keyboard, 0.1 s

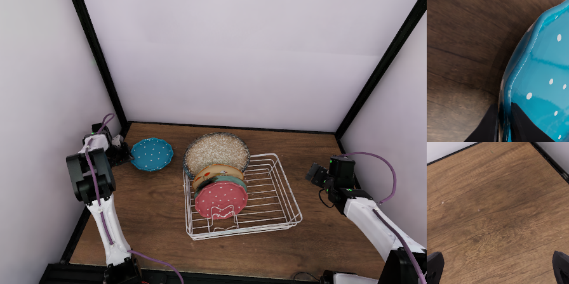R 437 706 475, 27 63 73, 88 14 -45, 88. L -359 823 633, 32 86 39, 82 -46 34, 9. Camera 859, 2 74 67, 100 -2 0

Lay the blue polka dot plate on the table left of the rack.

L> f2 x9
